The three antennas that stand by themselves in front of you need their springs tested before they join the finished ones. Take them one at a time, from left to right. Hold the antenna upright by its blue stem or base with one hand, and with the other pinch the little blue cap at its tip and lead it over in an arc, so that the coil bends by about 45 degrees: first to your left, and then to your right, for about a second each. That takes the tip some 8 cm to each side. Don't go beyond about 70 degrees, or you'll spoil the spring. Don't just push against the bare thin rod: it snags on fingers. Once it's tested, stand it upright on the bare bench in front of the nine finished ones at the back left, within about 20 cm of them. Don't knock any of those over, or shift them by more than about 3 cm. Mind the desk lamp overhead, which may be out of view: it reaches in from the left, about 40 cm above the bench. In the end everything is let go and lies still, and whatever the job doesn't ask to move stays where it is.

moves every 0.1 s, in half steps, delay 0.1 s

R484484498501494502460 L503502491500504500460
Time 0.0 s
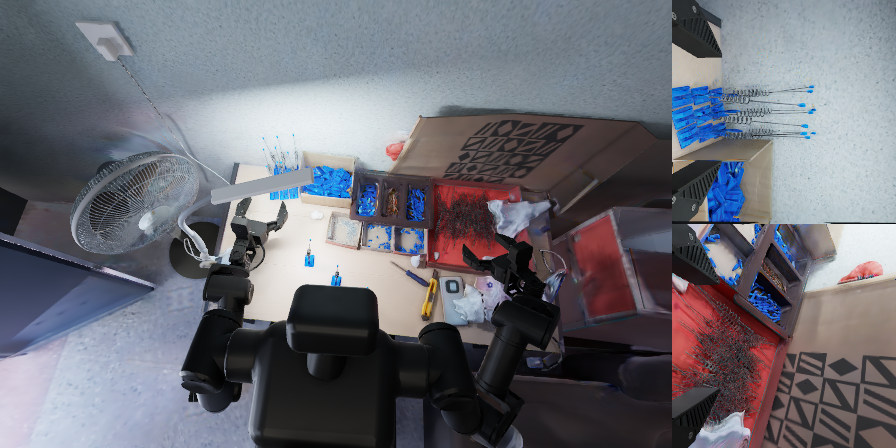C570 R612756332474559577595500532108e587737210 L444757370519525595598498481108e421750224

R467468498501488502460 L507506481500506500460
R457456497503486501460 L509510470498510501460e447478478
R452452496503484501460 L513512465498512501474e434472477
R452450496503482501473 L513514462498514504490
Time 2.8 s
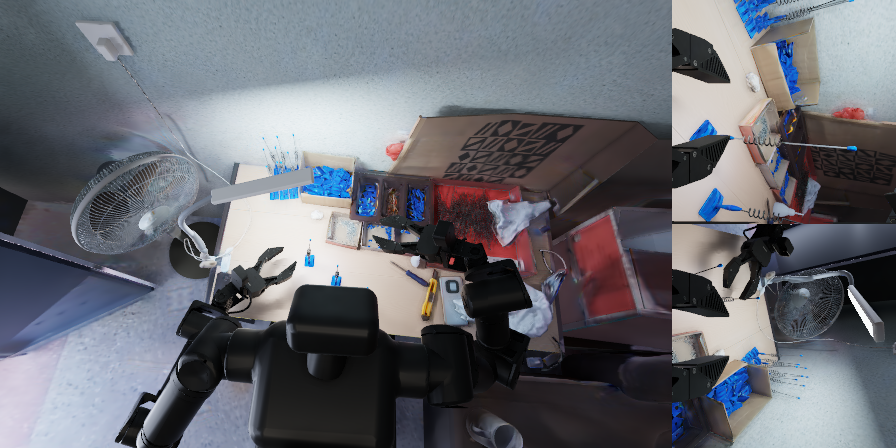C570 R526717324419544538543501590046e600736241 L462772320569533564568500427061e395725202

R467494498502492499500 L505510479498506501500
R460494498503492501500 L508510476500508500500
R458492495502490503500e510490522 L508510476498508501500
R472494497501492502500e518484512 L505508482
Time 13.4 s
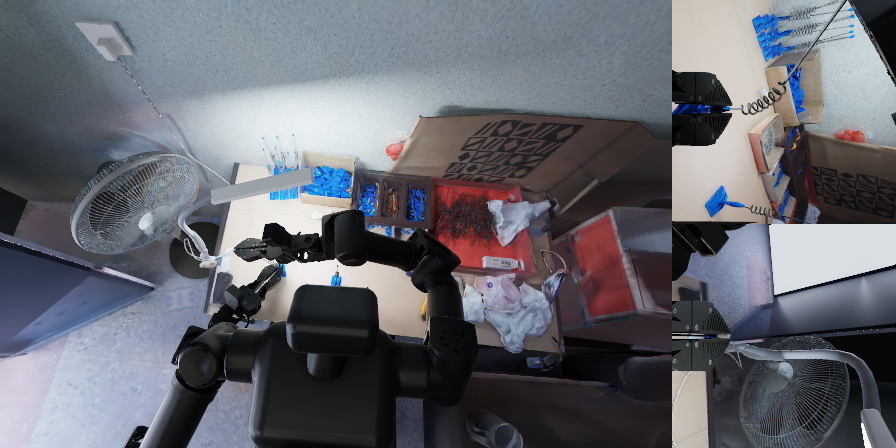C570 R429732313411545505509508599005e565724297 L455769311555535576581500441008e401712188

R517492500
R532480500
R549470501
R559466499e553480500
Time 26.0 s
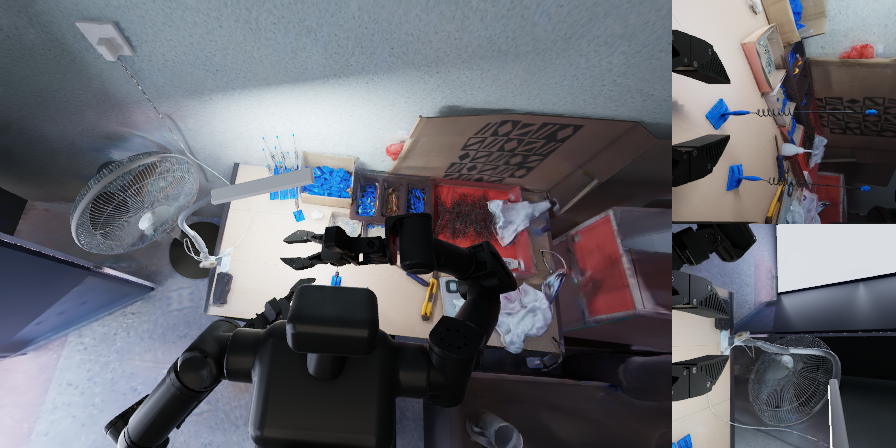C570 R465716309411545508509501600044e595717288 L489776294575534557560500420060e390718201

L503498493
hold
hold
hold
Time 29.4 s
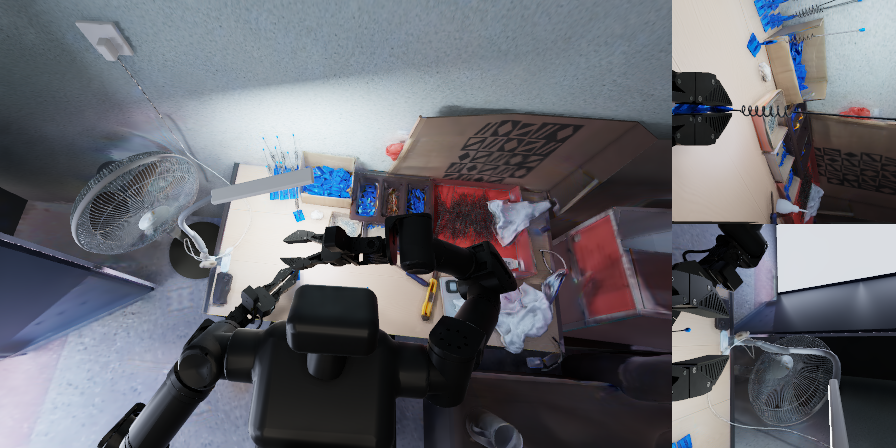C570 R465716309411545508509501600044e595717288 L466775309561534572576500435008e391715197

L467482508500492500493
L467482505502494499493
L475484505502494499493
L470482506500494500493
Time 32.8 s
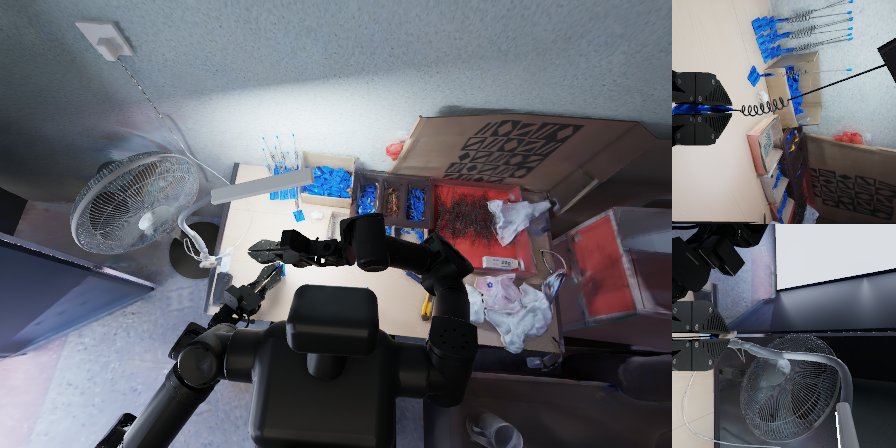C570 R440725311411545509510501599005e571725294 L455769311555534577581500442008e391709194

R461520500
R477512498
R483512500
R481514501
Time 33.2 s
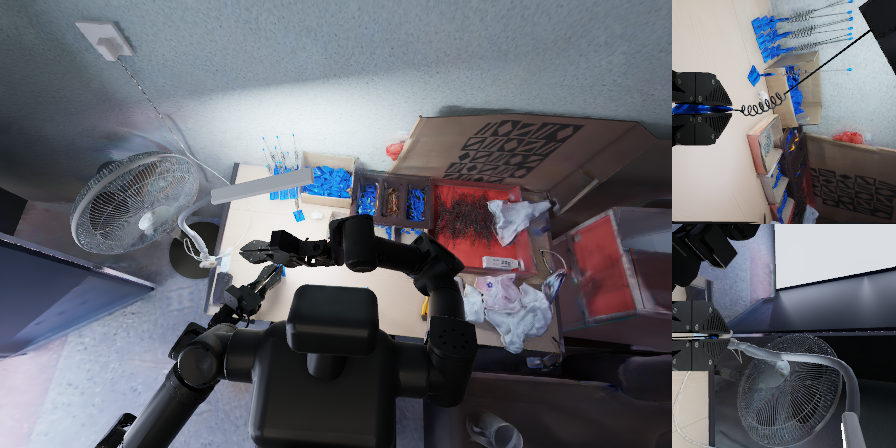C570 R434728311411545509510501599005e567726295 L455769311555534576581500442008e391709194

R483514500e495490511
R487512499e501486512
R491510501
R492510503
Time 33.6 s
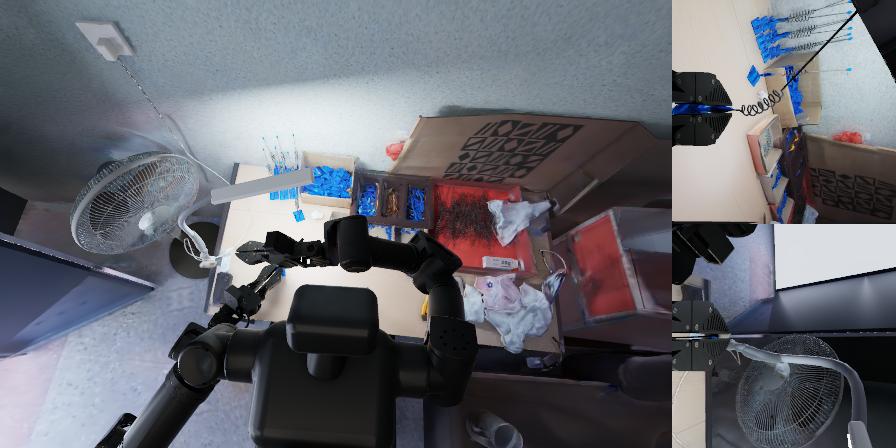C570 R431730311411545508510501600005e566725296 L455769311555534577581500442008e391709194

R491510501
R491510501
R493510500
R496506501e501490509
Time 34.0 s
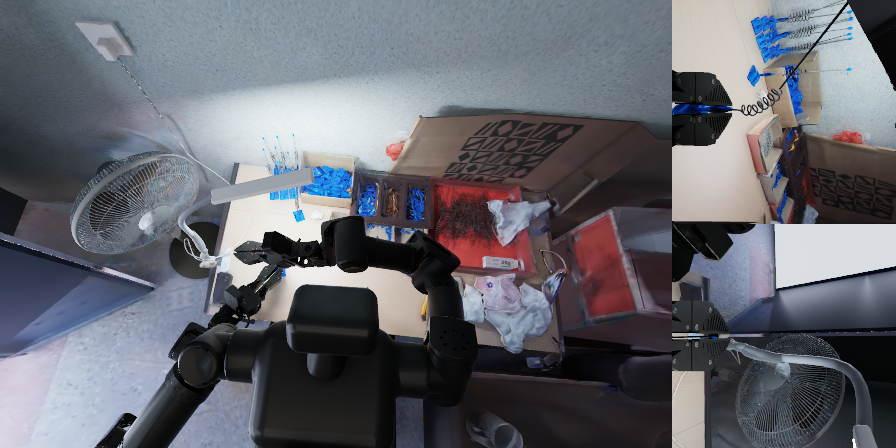C570 R429732312411545509510501599005e565725296 L455769311555534576581500442008e391709194

R497504499e503490508
hold
hold
hold
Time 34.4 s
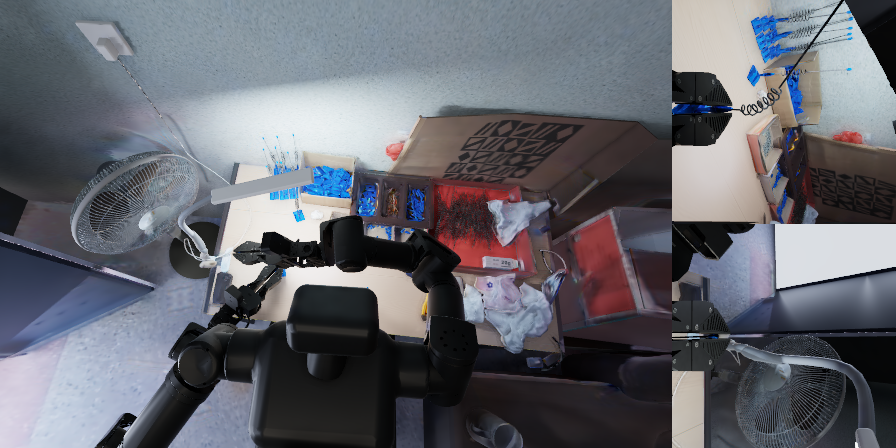C570 R428732312411545508510501600005e565724297 L455769311555534576581500442008e391709194

hold
R503500501
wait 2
R514488500
R531476499
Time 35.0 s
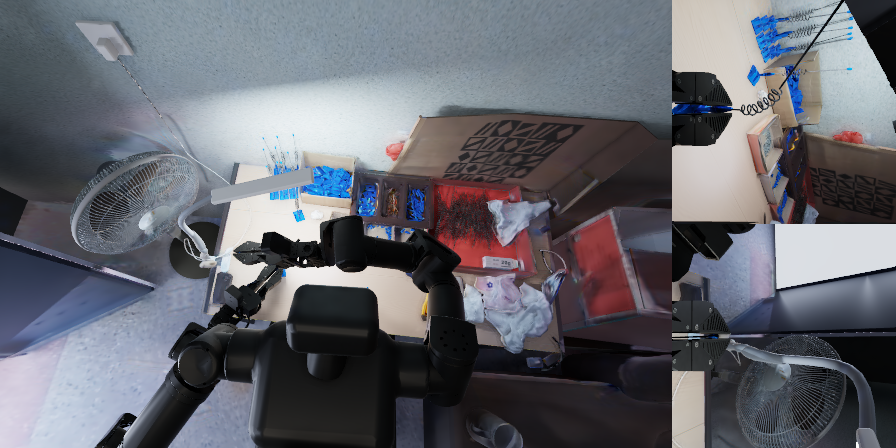C570 R429732311411546508510501600005e566723297 L455769311555534576581500442008e391709194

R547466498e538480506
R559464499e548478504
R568470500
R569476499
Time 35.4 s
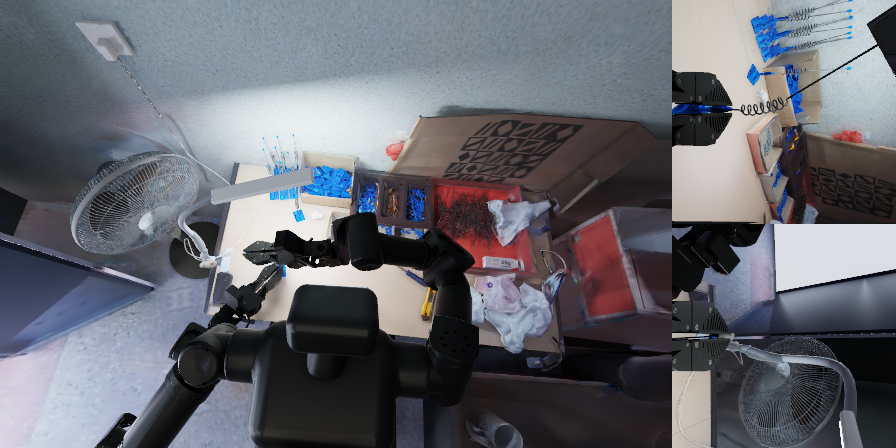C570 R439726310411545508509502600005e574720297 L455769311555534576581500442008e391709194

R571486498
R573494497
R572504495
R573510494e566502451
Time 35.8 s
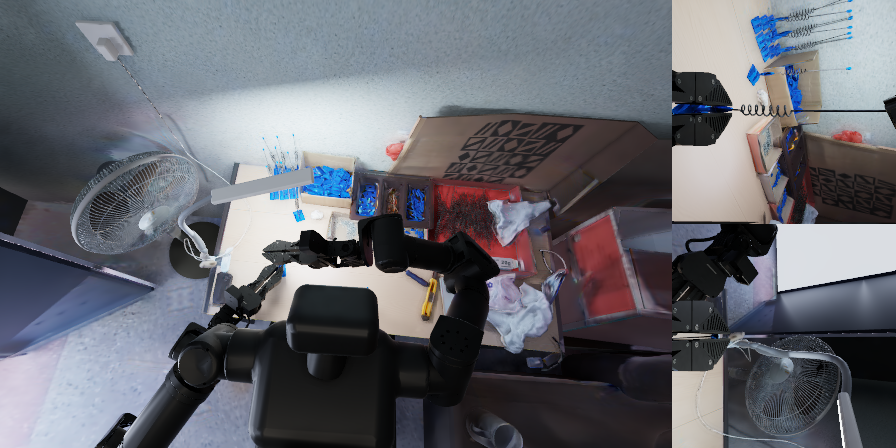C570 R453723309411545508510501600005e587718292 L455769311555534576581500442008e391709194

R570520494e565504442
R564526495
R541520497
R534524497
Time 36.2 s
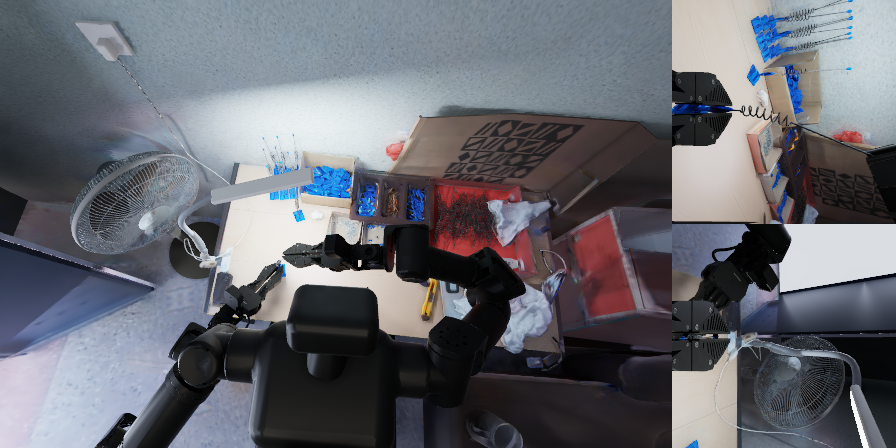C570 R465726308411545508510501600005e600717282 L455769311555534576581500442008e391709194

R533524495
R534526497
R528524498
R516516499
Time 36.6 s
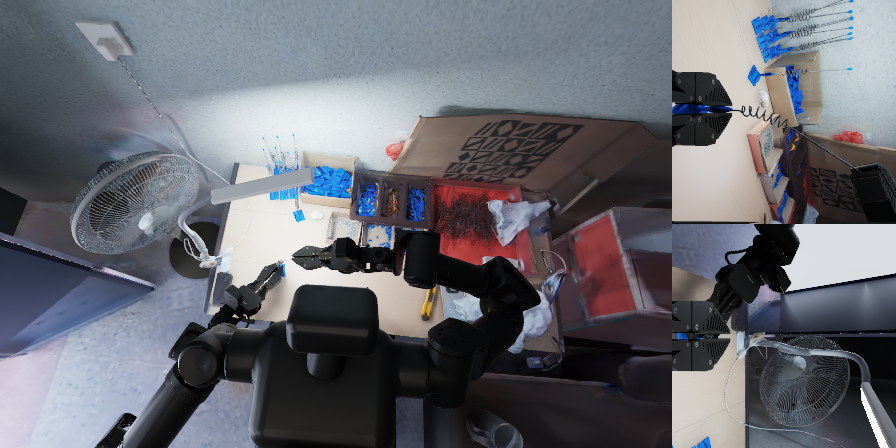C570 R471730307411545508510501600005e607716275 L455769311555534576581500442008e391709194

R513516498
R513516498
R513516498
R511516498
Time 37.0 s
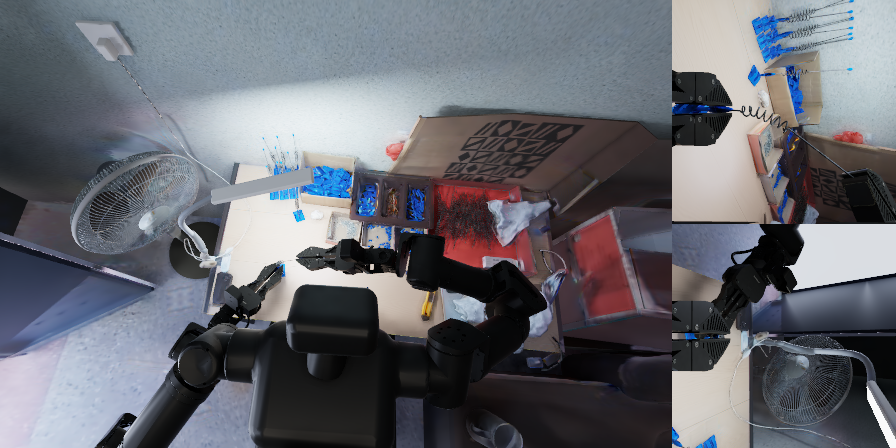C570 R474732307411545509510501600005e610715272 L455769311555534576581500442008e391709194

R509516496
R511516495
R511516495
R508514497
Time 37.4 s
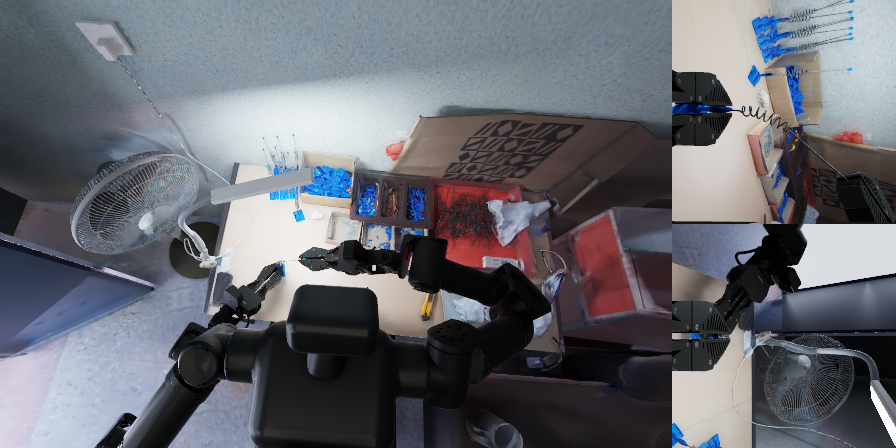C570 R475733307411545509510501599005e611714270 L455769311555534576581500442008e391709194

R505510497
R503508498
R503508498
R503508498
R503508498
R502506499
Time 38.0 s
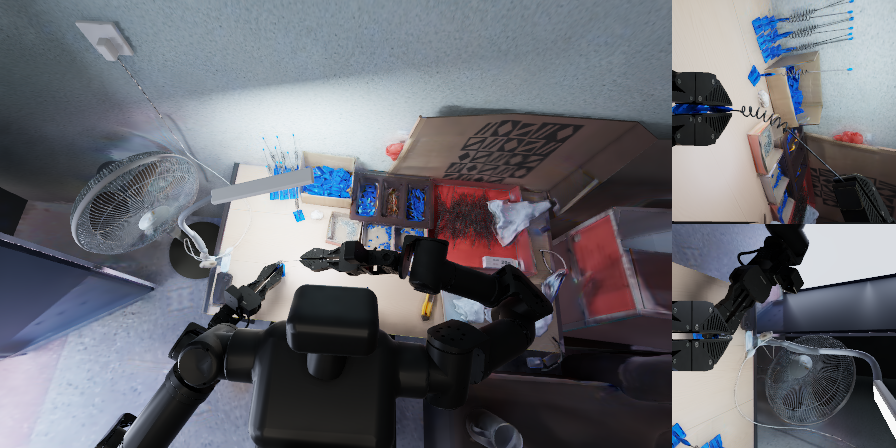C570 R476734307411545509510501600005e612714269 L455769311555534576581500442008e391709194

R502504499
R502504499
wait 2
R499504498496500498496 L501500497
R499504498
hold
L503496501
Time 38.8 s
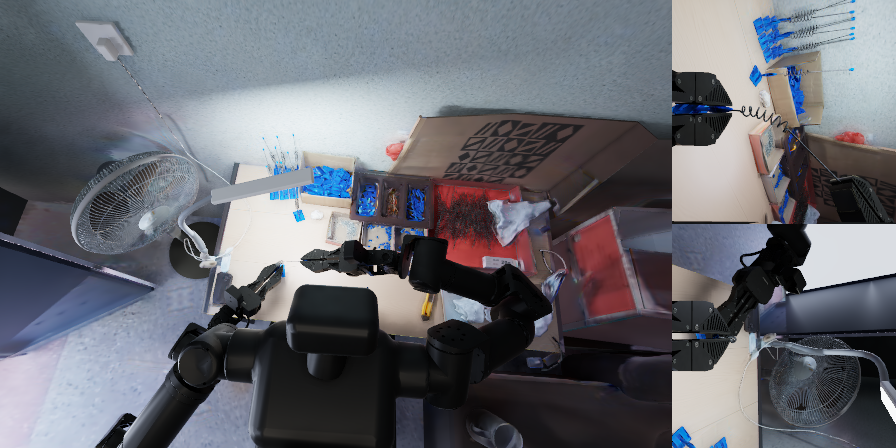C570 R476736307412546508510503599005e611714270 L455770311555535576581500442008e391708193

R478478503 L502496499
R460460505 L502498499
R443448509 L504498499
R436446509 L503500498
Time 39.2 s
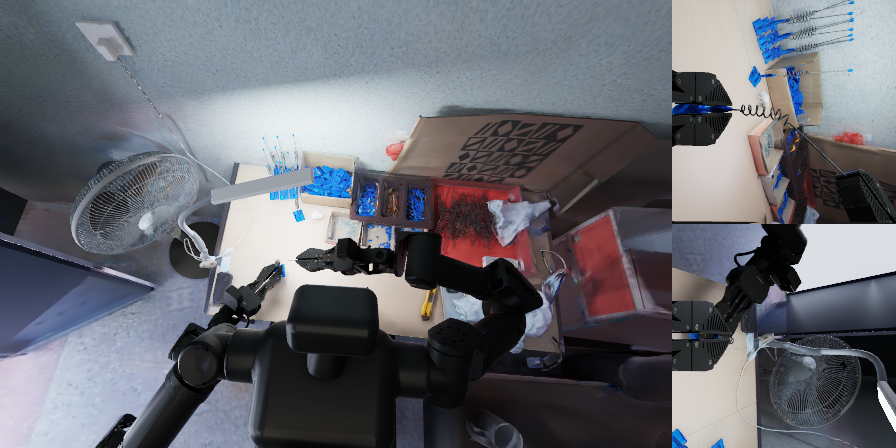C570 R472732307412548508511504599005e606716276 L454769311554534577582500442008e391708193

R431454508 L503500498
R428464507
R434476506
R442484503
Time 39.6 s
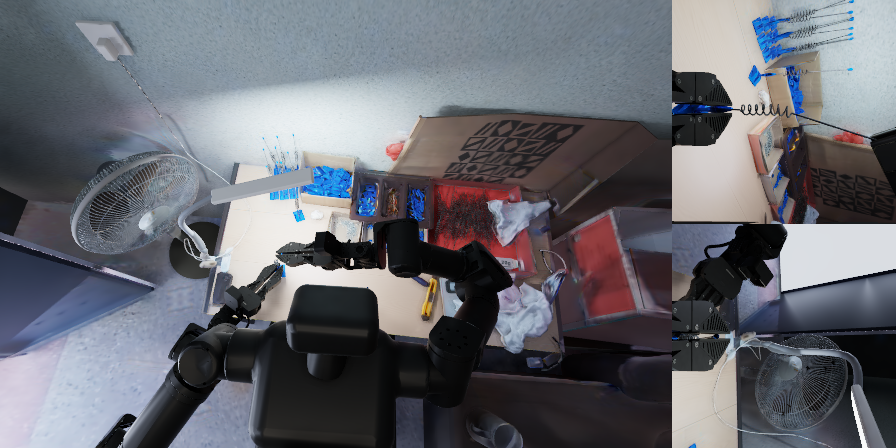C570 R458725309412547508511503599005e592719288 L455769311555534576581500442008e391708193

R467490501501498502520e458514516
R489494498501498502520e481510503
R498494501501500502516 L498504501
R495484503502500503507 L493514497
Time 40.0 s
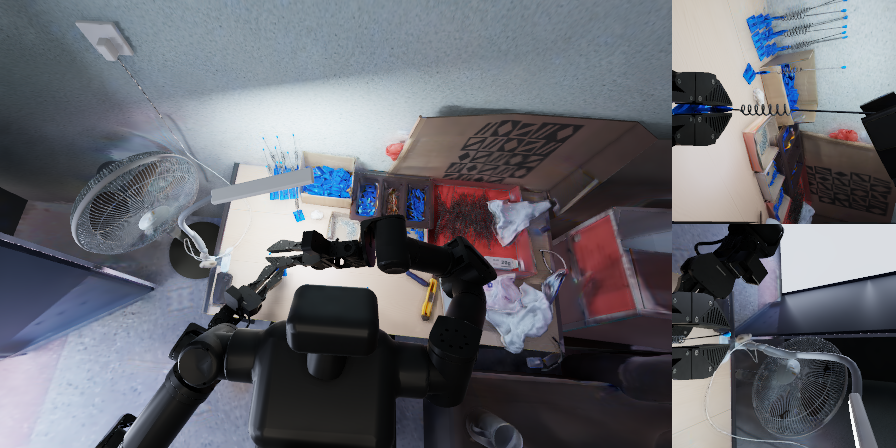C570 R453726309412547507509503600020e585721291 L456768311556532577581500441008e391708193

R495484503 L494512499
R495484503 L494510499
R497490502 L497506499
R498494501
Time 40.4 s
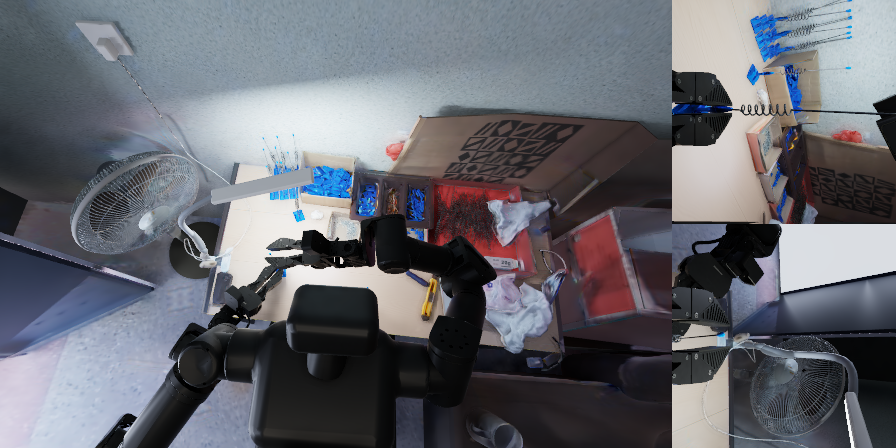C570 R453725309412547507509502600024e585721291 L455769311555534576581500442008e391709194

R514486500500500500521 L496520508
R532476500500500500521 L494536516
R543474507503502501516 L496532537500494500493
R547474505503502501506 L498520554500490500493
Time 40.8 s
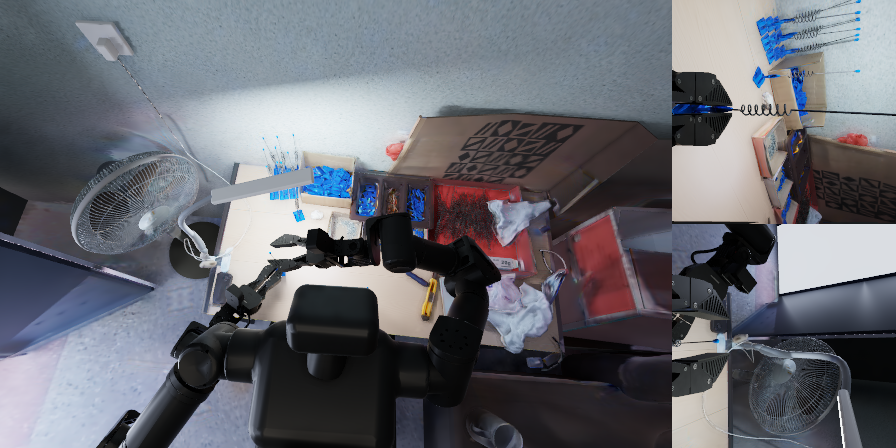C570 R457721309412546507509502600041e588719291 L454774314554534577582500443008e392713195

R541478504 L500506565502488499493
R535480505 L500500568502486499493
R521488503 L500498565502486499493
R508496502 L501496567502488499493
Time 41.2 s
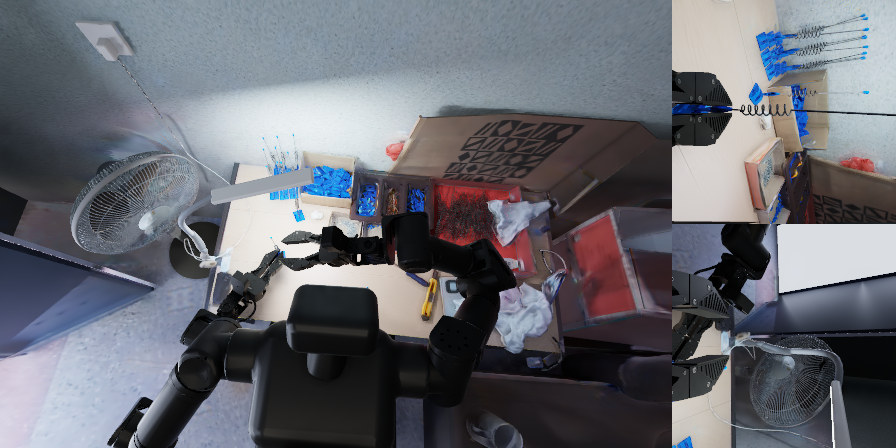C570 R464717309411546508510502600044e594716289 L453776326546535582587500451008e394722201

L501494567502488499493
L500494568502486499493
L501498567502486499493
L501498567502486499493
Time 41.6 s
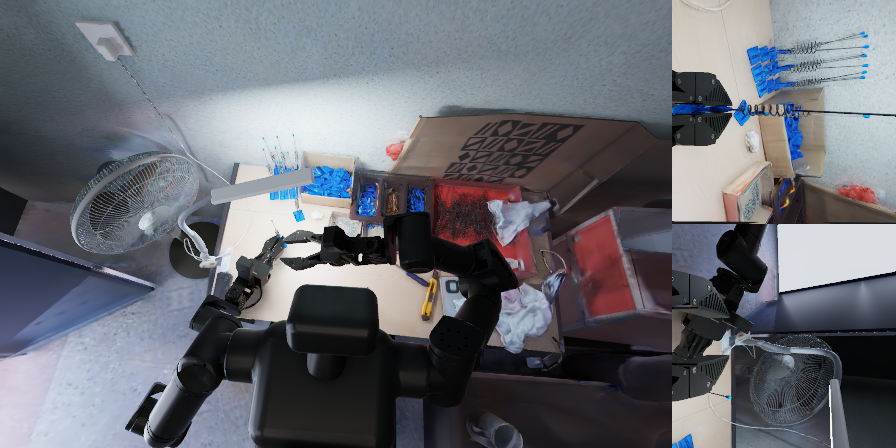C570 R465716309412546508510501600044e595716289 L453776339538534586591500460008e397731207

L501498567500488500493
L501498567500488500493
L500500565502492499493
L504504555
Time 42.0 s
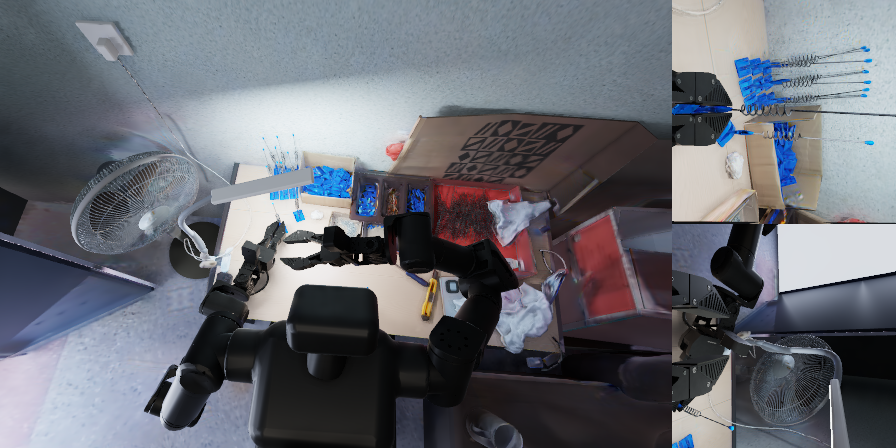C570 R465716309412546508510501600044e595716288 L452777353530535589595500468008e402739216

L501504540500498500493
L502506532
L503506529
L502506525
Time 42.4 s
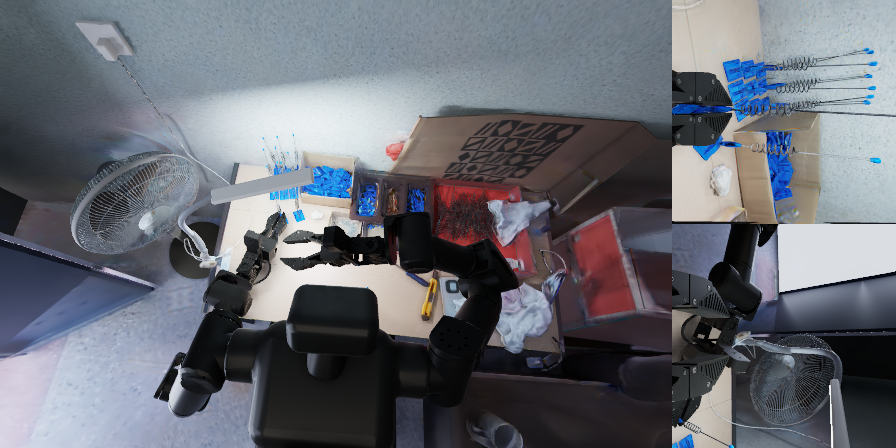C570 R465716309412546508510501600044e595716288 L452778361529534589595500469008e404744223

L503504519
L503506515
L504504509
L504506507
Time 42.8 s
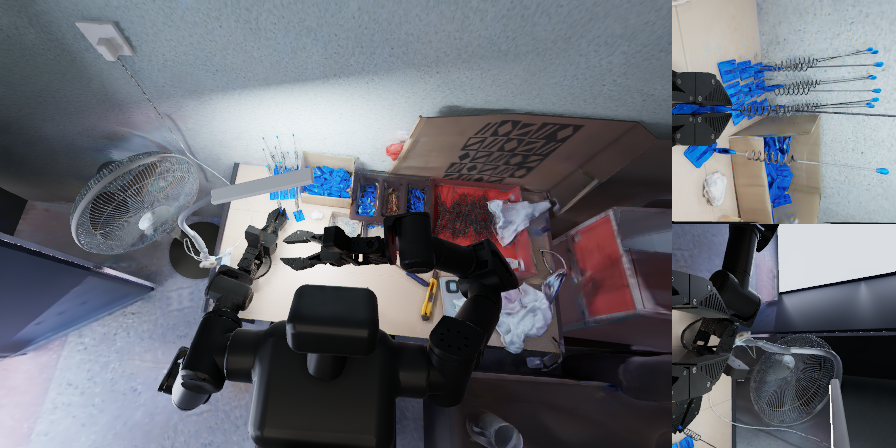C570 R465716309412546508510501600044e595716288 L452779365529534589595500469008e405745226

L503508505
L503508505
L502508506
L503506505
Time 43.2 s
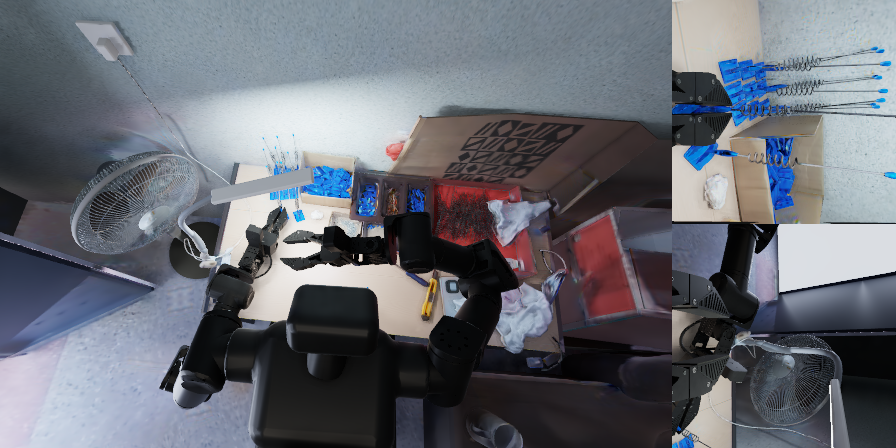C570 R465716309412546508510501600044e595716288 L452781366529535589595500469008e405746227

L502502503502500499519
L503500501502500499519
L503500501500500500516
L504500499500500500506
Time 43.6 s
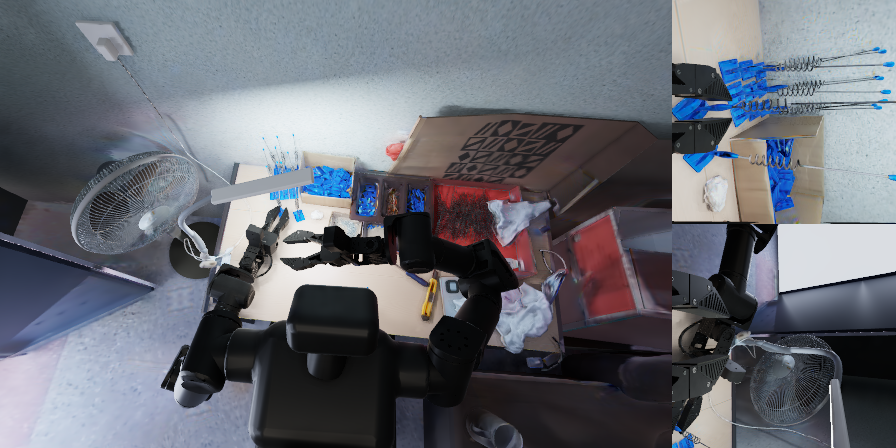C570 R465716309412546508510501600044e595716288 L452781366528534590595500470022e406746228

hold
hold
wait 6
L493492478
L487484458
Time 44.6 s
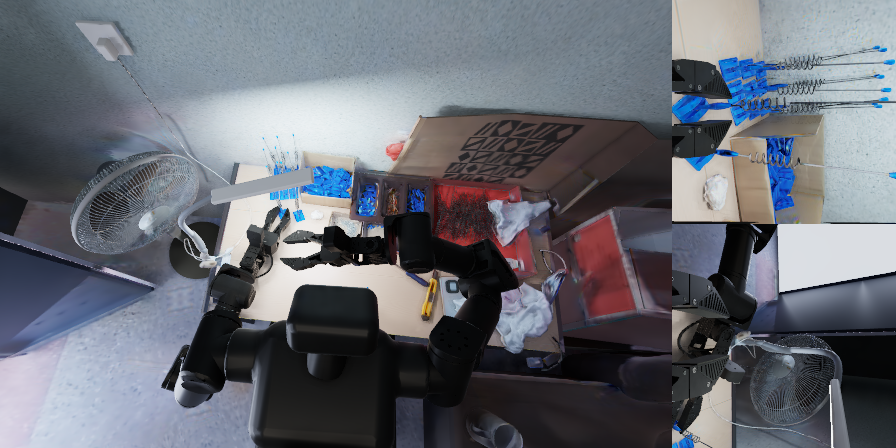C570 R465716309412546508510501600044e595716288 L453781366529534590595500470025e406746227

L487484441498504501500
L494484434500506500500
L513490433500512500535
L531498436498516501535
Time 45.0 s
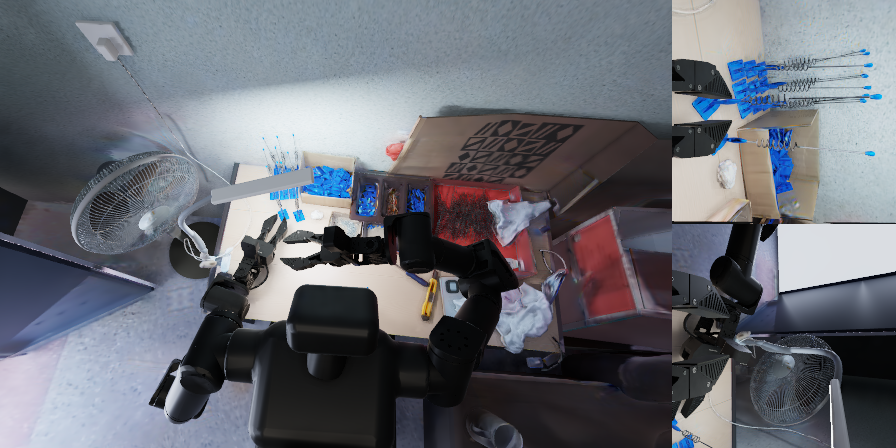C570 R465716309412546508510501600044e595716288 L452777354532533589594500467030e402740218

L539500440498518501526
L546502440498520501509
L548504442498520501500
L548502442499520498500
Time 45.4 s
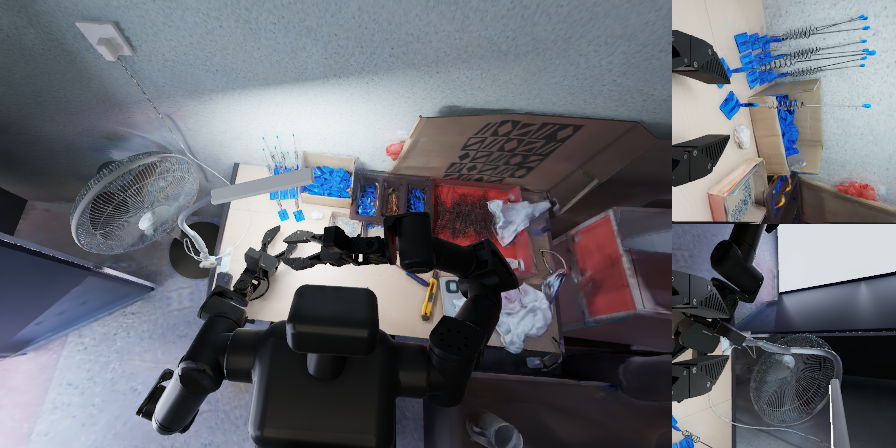C570 R465716309412546508510501600044e595716288 L460776343542534584589500455060e398735212

L548502442499520498500
L548504442498520501500
L549504440498522501500
L549502440498522501500
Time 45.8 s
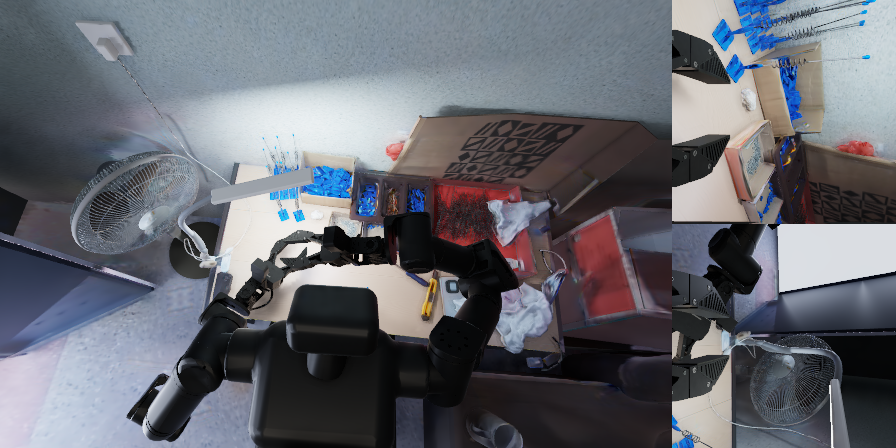C570 R465716309412546508510501600044e595716288 L470776331554534577582500443060e395731210

L546502440498520501500
L546502440499520498500
L548502442499520498500
L546504443498520501500
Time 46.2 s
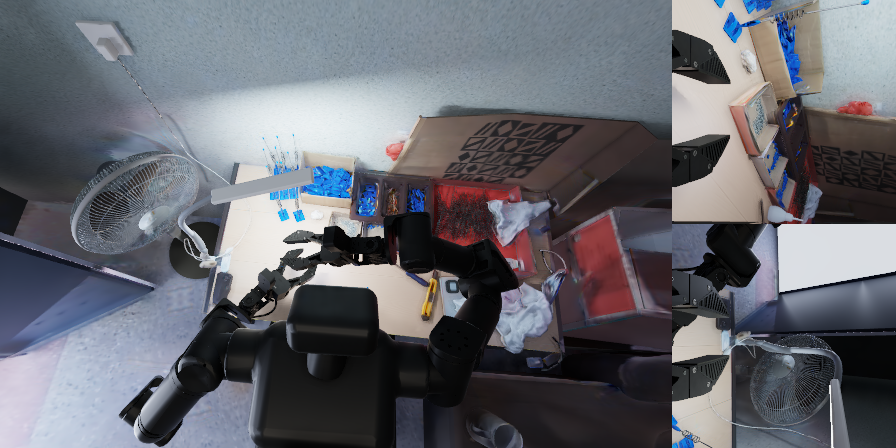C570 R465716309412546508510501600044e595716288 L480776320565533569573500431060e392728209

L546502440498520501500
L548500439500520500500
L549502440500520500500
L548502442497522499500
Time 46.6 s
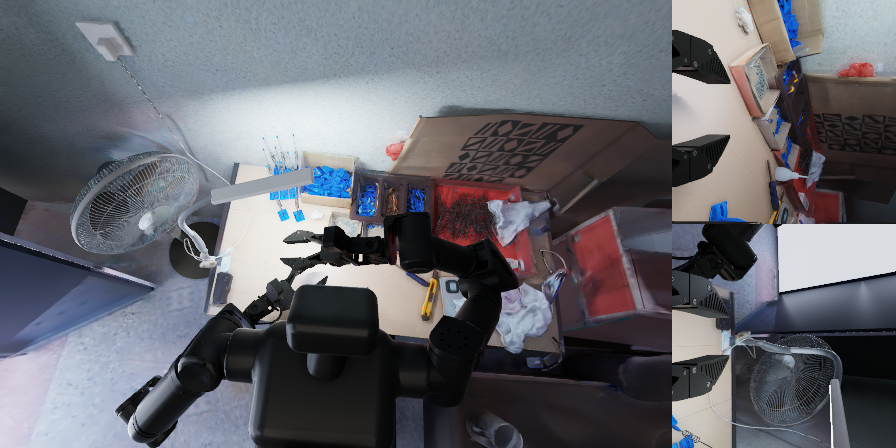C570 R465716309412546508510501600044e595716288 L489776308573534559562501422060e390726209

L548500442497522499500
L546500443500520500500
L548500442500520500500
L546500443500520500500
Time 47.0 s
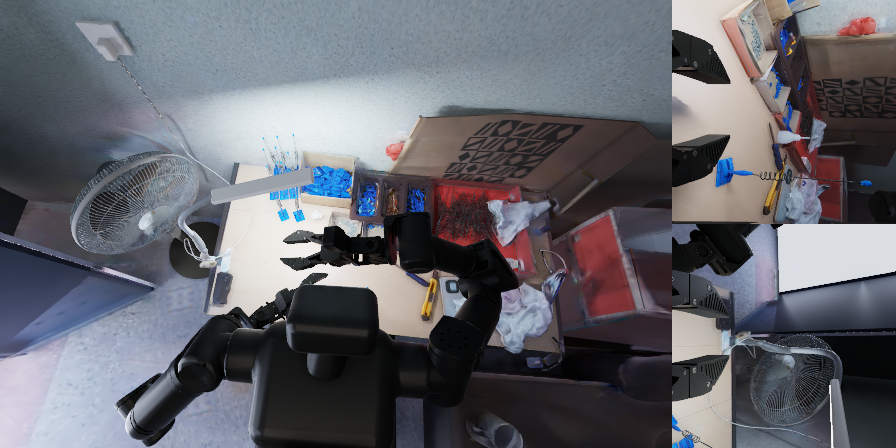C570 R465716309412546508510501600044e595716288 L499776297581534547550500414060e389726210

L527500465500512500500
L523502470498510501500
L525502466498512501500
L527500465499512498500
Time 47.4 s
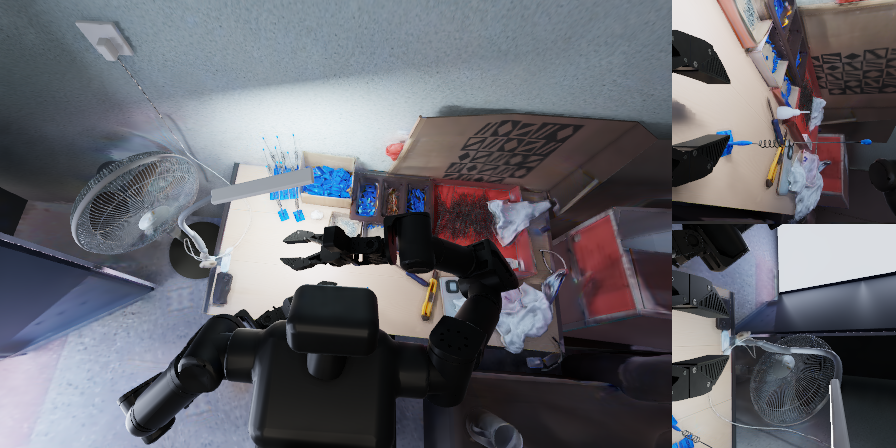C570 R465716309412546508510501600044e595716288 L506776289585534540542500409060e389727211

L517502479500508500500
L514504481498508501500
L514504481498508501500
L512502482
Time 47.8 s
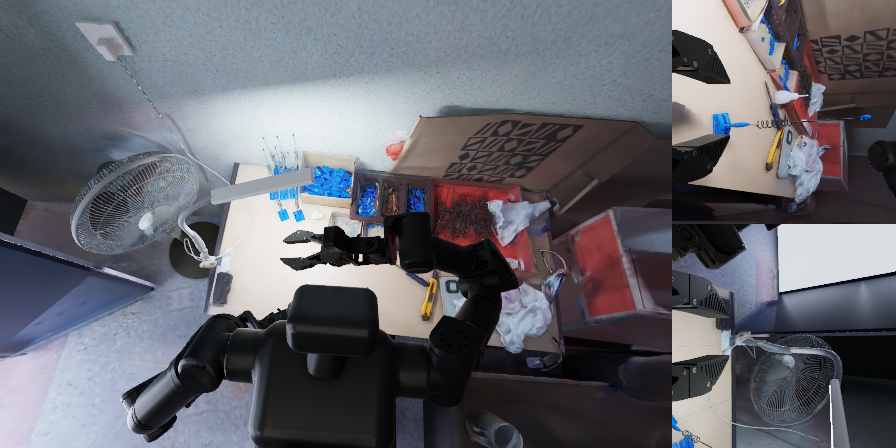C570 R465716309412546508510501600044e595716288 L510775284588534534536500407060e389728212

L509502484500504500500
L508502487500504500500
L508502487498506501500
L510504486
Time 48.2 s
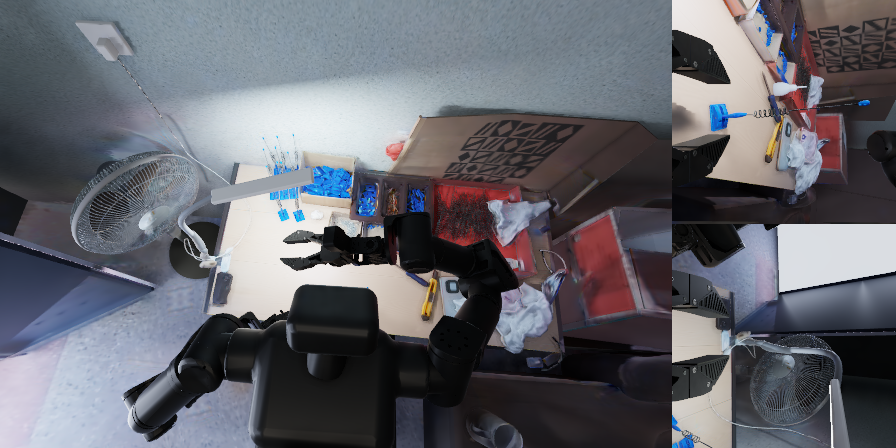C570 R465716309412546508510501600044e595716288 L512775281589534532534500406060e390728212

L508502490500504500500
L504502495
hold
L499504498
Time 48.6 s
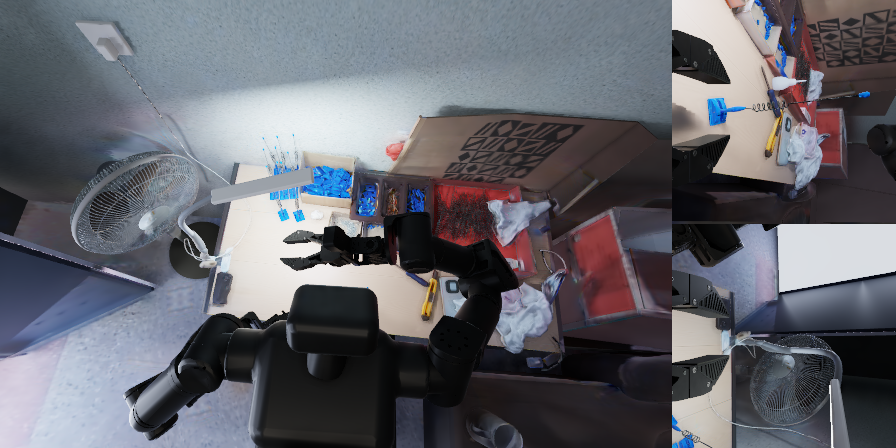C570 R465716309412546508510501600044e595716288 L513775280589533530532500405060e390729213

L499504496
L498504497
L499504498
hold
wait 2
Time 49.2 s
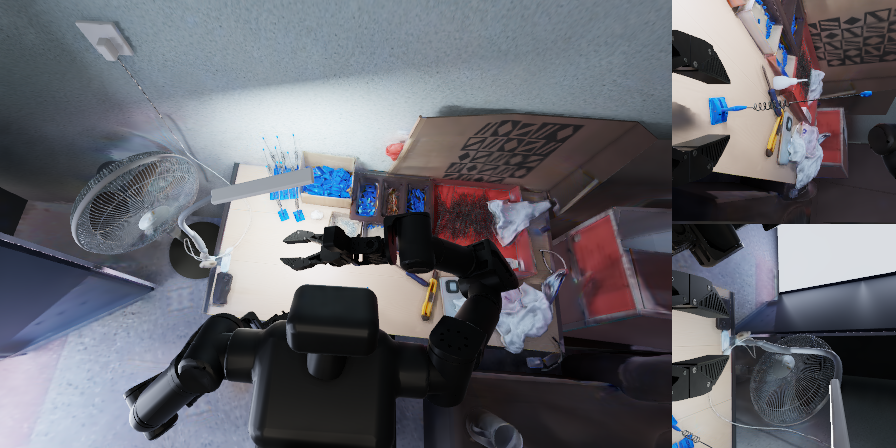C570 R465716309412546508510501600044e595716288 L513776280589534530531500405060e391729213

hold
L516506506
L532514512
L546514518
L549516520
L546514518
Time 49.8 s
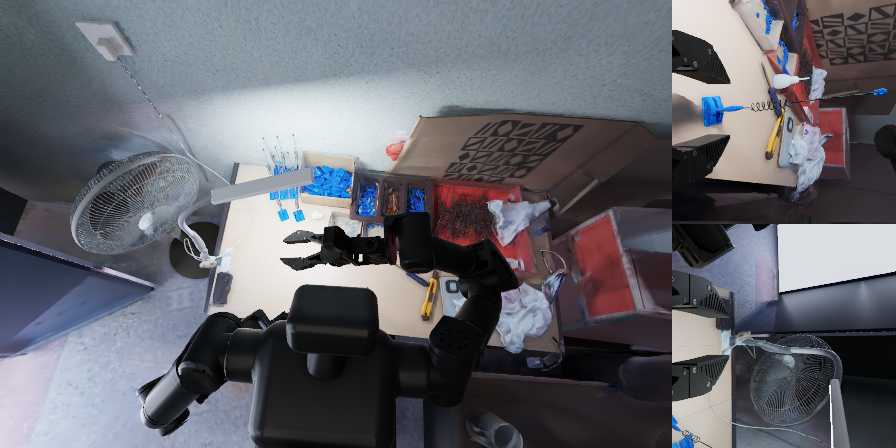C570 R465716309412546508510501600044e595716288 L520779282589534529531500405060e396734214

L542512515
L535510513500498500477
L529508512500498500477
L517506508500500500460
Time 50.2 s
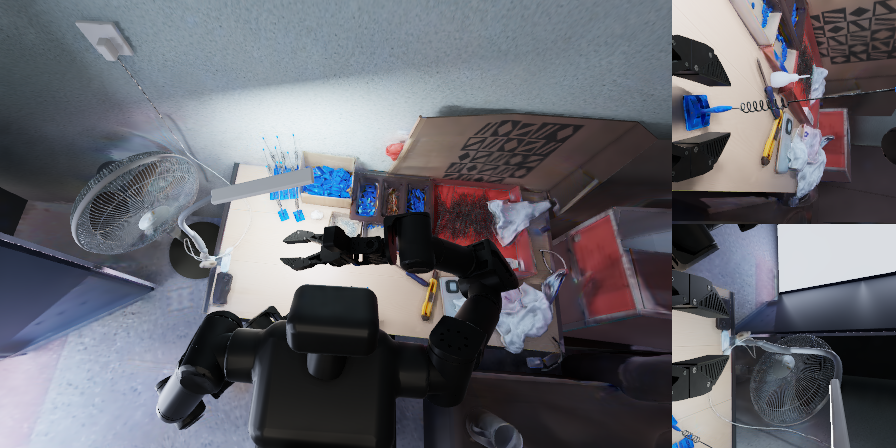C570 R465716309412546508510501600044e595716288 L527781285589534530532500405049e403740216

L506500506500500500460
L501500502500500500468
L501498502500500500485
L501500502501500502493
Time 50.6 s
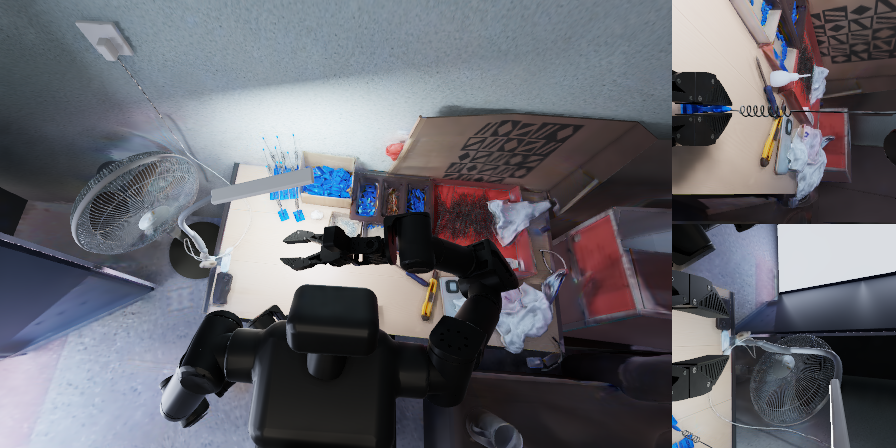C570 R465716309412546508510501600044e595716288 L529782286589534530532500405008e404741217

L501498502501500502493
L501498502500500500493
L487484506500498500493
L473468511500496500493
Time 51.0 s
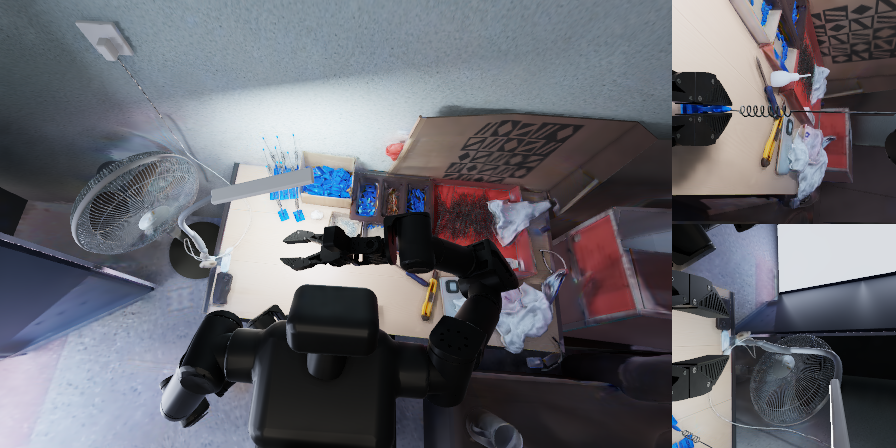C570 R465716309412546508510501600044e595716288 L528781286589535530532500405008e404741216

L452474515502490499493
L440488519502486499493
L433498519498484501493
L435496522500484500493
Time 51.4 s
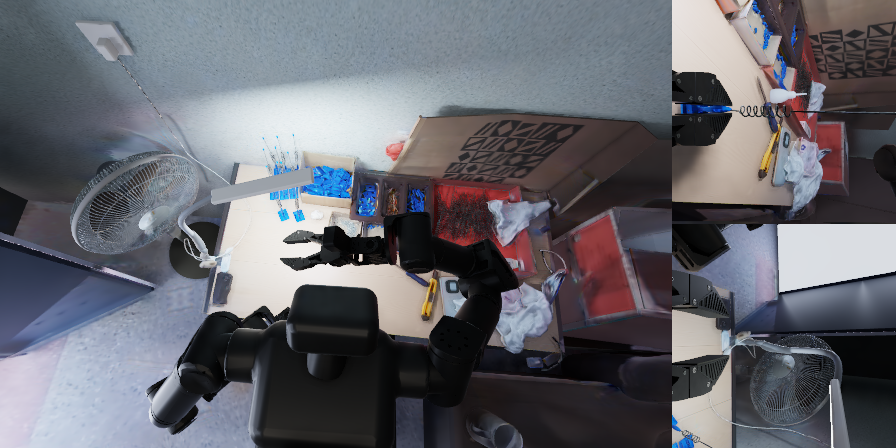C570 R465716309412546508510501600044e595716288 L519777289587534537539500408008e398736213

L435496522501484502493
L434498520501484502493
L434496520500484500493
L434498520500484500493
